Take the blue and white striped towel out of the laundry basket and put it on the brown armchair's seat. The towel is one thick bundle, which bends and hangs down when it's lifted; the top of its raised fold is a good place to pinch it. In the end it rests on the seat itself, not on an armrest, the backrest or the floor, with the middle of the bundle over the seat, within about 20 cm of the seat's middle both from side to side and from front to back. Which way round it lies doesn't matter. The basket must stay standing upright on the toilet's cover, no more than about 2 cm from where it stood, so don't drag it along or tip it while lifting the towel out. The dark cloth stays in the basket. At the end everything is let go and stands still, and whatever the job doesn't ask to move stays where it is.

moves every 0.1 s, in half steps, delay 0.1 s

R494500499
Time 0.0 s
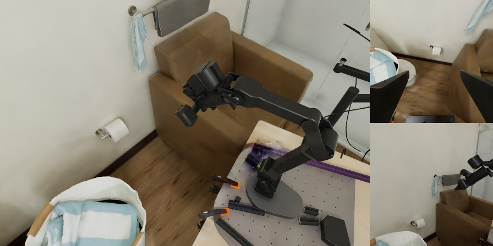C552 R496662398436566539552500585086

R478504498500496500500
R452506495500490500500
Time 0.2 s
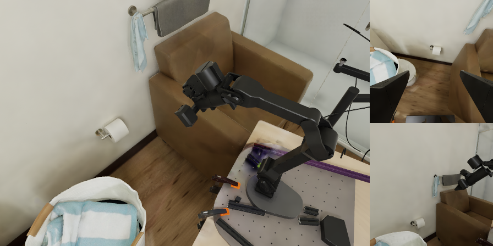C552 R494662398436567538552500586086

R428508491500486498500
R406514482498484498500
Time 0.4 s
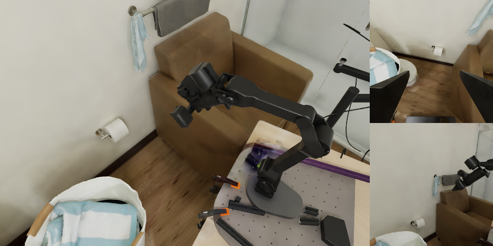C552 R488664397435567535548500588086

R387524473498480498500
R371536460498476498500
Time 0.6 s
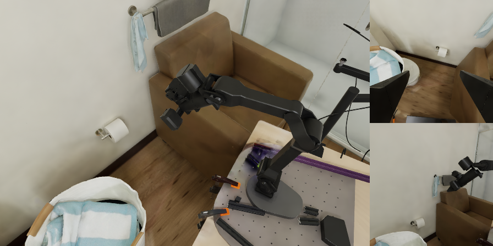C552 R477666394434568530542500591086

R361548448498474498500
R354562430499472496500
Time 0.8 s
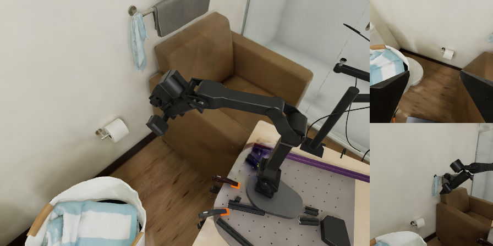C552 R463671389432569524534501594086

R351576413501470496500
R357590396501470496500
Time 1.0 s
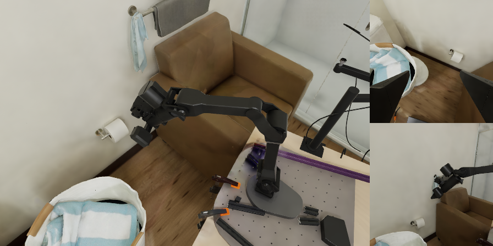C552 R448680381431571517524500597086

R367600384498470498500
R381610374498472498500
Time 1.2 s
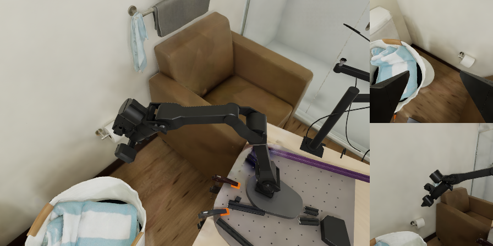C552 R435690369431572509513500599086

R397616367501472496500
R415618364501474496500
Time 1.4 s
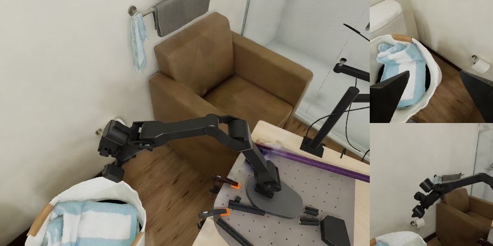C552 R425703356432573502504501600086

R436614364501474496500
R453608379500478498500
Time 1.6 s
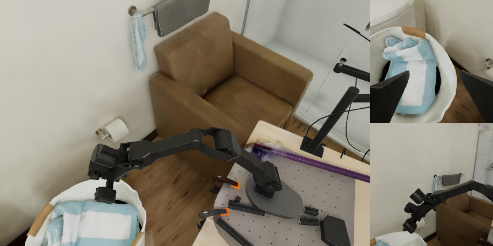C552 R418715341433574496494501600086

R467596392500482498500
R480578413500484498500
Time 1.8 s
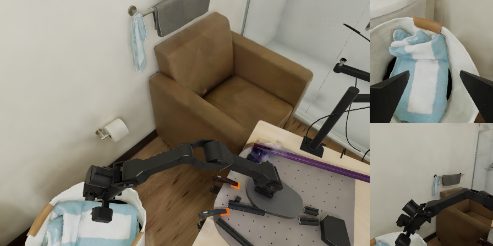C552 R415726331434575491488501599086

R488556435500488500500
R492534464500494500500
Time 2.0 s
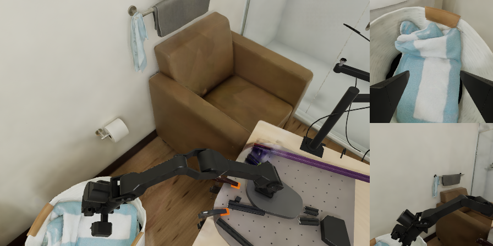C552 R414733324435575489483501599086

R496512487
hold
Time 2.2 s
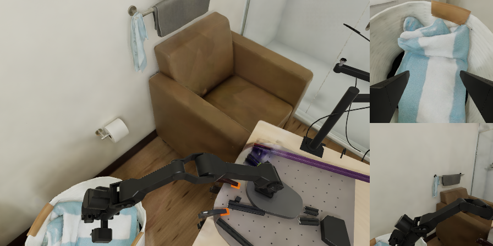C552 R414735322435575488482501598086

R498496502
R498496502
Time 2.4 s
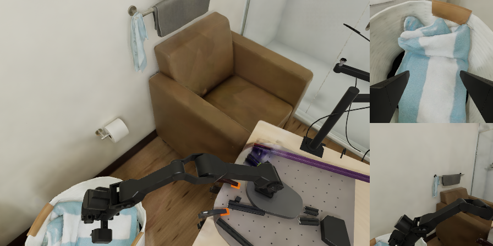C552 R414734322435575488482501598086

hold
hold
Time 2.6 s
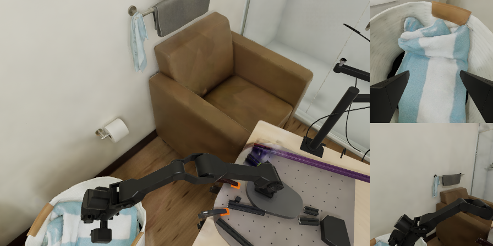C552 R414734322435575488482501598086

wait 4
R500512498500500500460
R501524496500498498460
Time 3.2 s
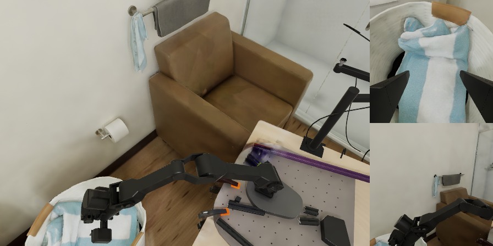C552 R414734322435575488482501598072

R500530498500498498474
R500528498
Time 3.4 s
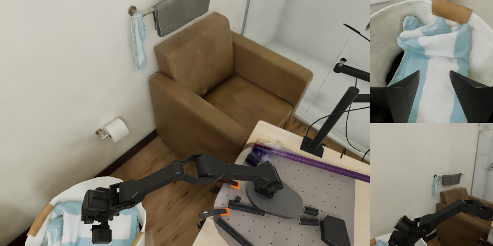C552 R414738322436576488482501598036

R500526500500500498509
R501528496
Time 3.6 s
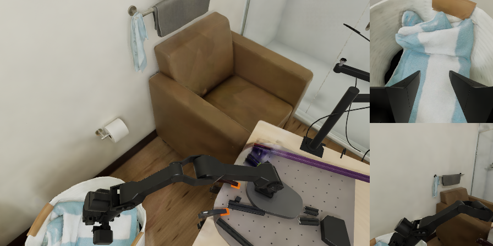C552 R414740322436576488482501598045

R500530498501500496500
R500526498
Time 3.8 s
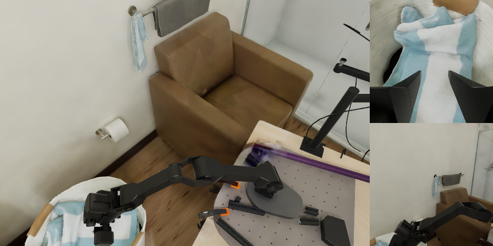C552 R414743321437577488482501598045

R498524498
R500528498500500498500
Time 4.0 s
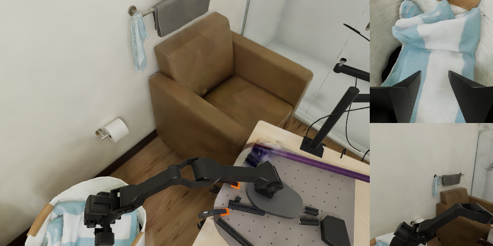C552 R414745321438577488482501598045

R498528498
R500526498501500496500
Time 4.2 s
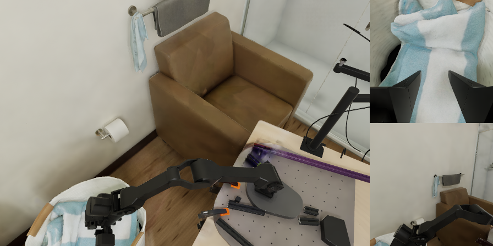C552 R415748321438578488481501598045

R498524498
R498526498
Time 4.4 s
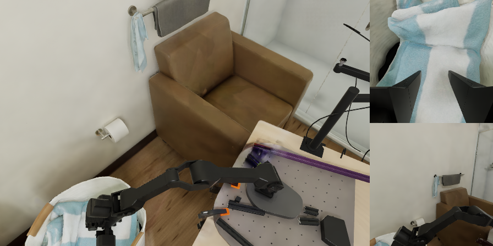C552 R415750320439578488481501598045

R500528500500500498500
R500522498
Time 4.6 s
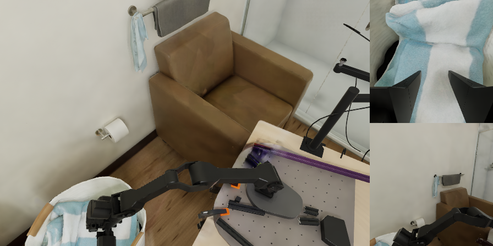C552 R415753320440579488481501598045

R498520498
R496518499
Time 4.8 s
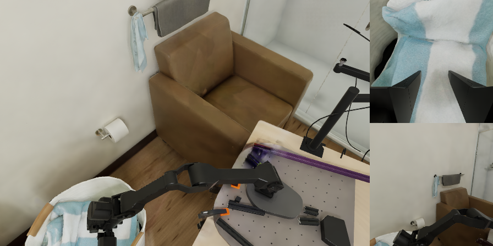C552 R415755320440579488481501598045

R498520500
R498516500500498498500
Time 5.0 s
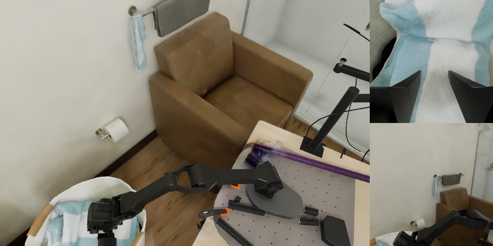C552 R415757320440579488481501598045

R498514500
R498512500
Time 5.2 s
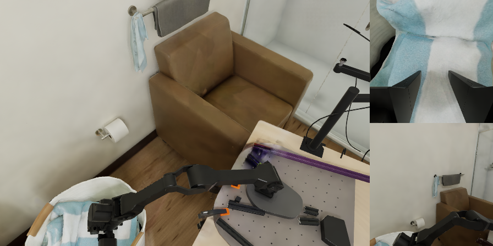C552 R414758320441579488481501598045

R500514500
R500514500
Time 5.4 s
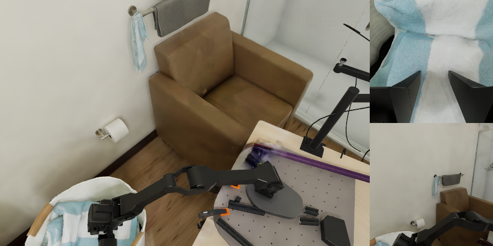C552 R414760320441580488481501598045

R498508502
R498508500
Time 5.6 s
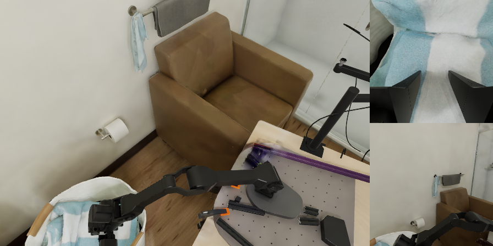C552 R414761320441580488481501598045

R498506500
R500510500
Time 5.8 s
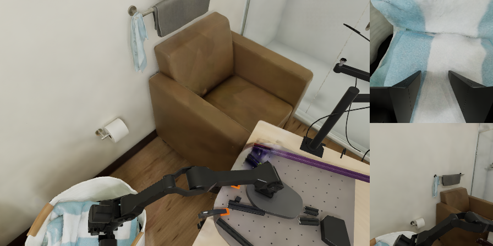C552 R414761320441580488481501598045

R500512500
R498510500
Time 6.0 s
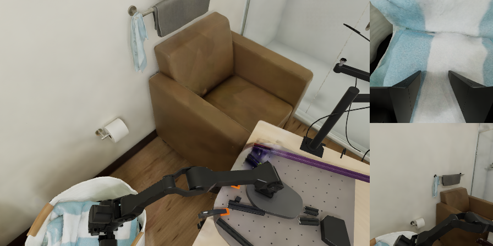C552 R414761320440579488481501598045

R498510500
R498512500
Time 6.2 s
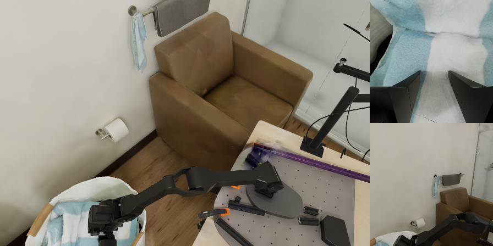C552 R413761320440579488481501598045

R502516500
R502518500
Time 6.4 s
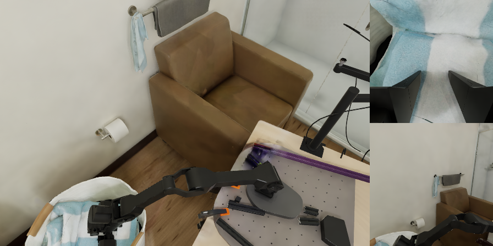C552 R413762319439579488481501598045

R502518500
R504516501
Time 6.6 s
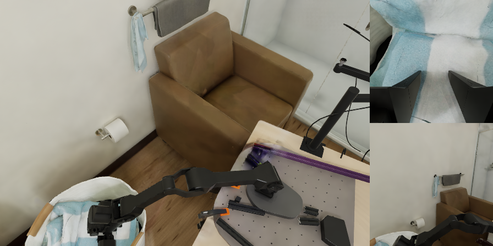C552 R412762319439578488481501598045

R506514501
R508514501
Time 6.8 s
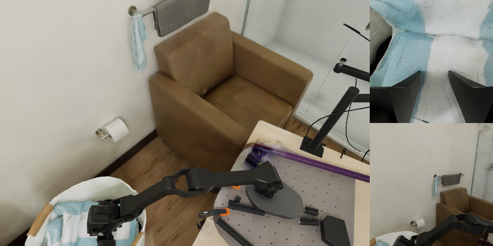C552 R412762319439578488481501598045

R506516501
R506516501
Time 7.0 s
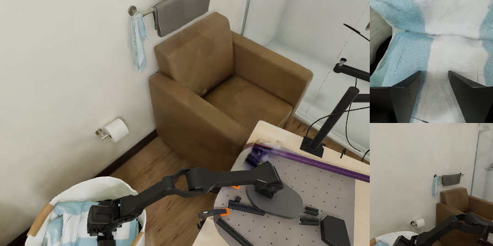C552 R412762319439578488481501598045

R506512501
R506514501
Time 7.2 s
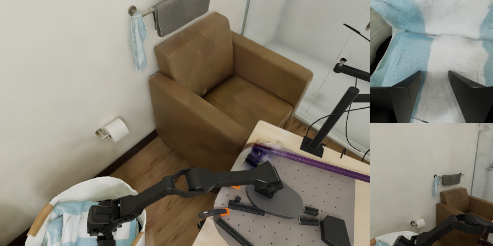C552 R412762319439578488481501598045

R506516501
R506514501
R506512503
R506512501
R508514501
R508514501
R506514501
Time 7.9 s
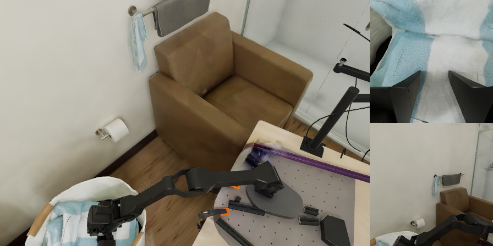C552 R412762319439578488481501598045

R506516501
R506514501
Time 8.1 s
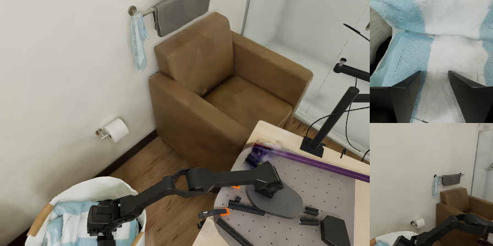C552 R412762319439578488481501598045

R506512501
R506514501
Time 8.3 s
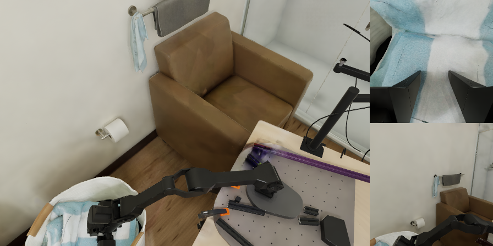C552 R412762319439578488481501598045

R508520501
R506522501
R506520501
R508518501501500496460
R508518501501500496460
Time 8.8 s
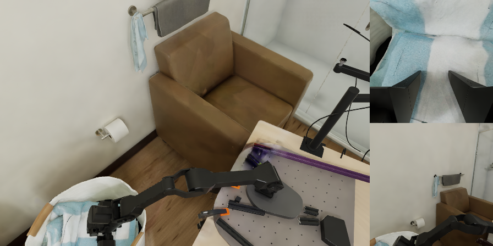C552 R412762320438578488481500598031

R506516501500500498469
R509518498501500496488
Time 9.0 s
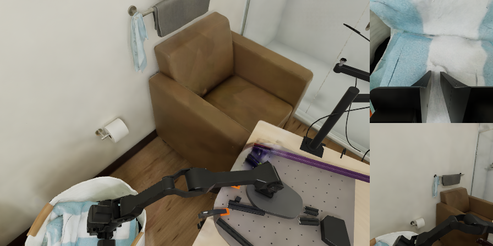C552 R412762320438578488481500598010

R510518500501500496490
R508516499501500496490
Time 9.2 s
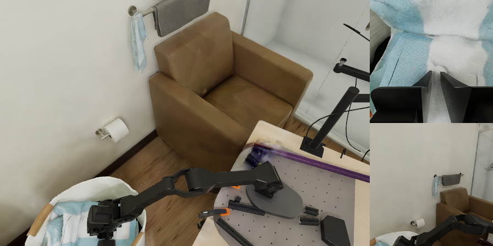C552 R412762320438578488481500598010

R508516501501500496490
R508516501
